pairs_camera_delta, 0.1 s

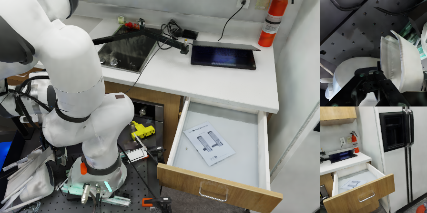R -414 210 910, 2 96 28, 81 15 -56, 45. Camera 875, 0 -70 -72

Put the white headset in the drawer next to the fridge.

position x=+10 y=-35 z=-8 rotation rx=+0.4 ry=+1.0 rz=+0.2 grip=-39
